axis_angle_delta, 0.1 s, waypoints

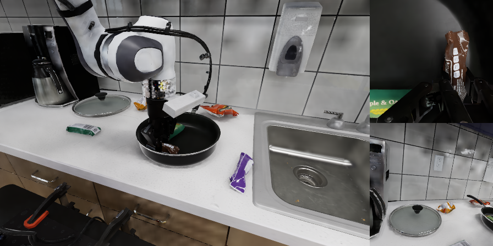R 416 -116 34, -2 -1 -100, -97 25 2, 24. Camera 9 -335 362, 83 30 -47, 34 -94 1

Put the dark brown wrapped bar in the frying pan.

position: 0.8 -0.8 -1.0; rotation: 0.32 -0.87 0.36 1.3; gripper: 0.0
